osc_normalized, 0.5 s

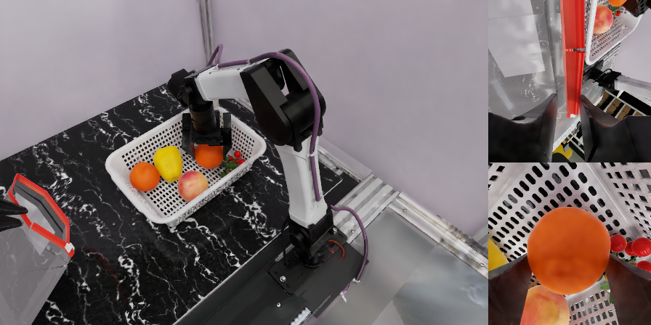R 374 -303 47, 21 -18 -96, -62 -78 2, 77. L 363 125 206, 6 -74 -67, 6 -67 74, 25. Camera -126 2 698, 48 -42 -77, -66 -75 0

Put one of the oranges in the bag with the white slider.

[0.001, 0.046, 0.642, 0.106, -0.216, 0.400, -0.36, 0.000, 0.000, 0.000, 0.000, 0.000, 0.000, 1.00]
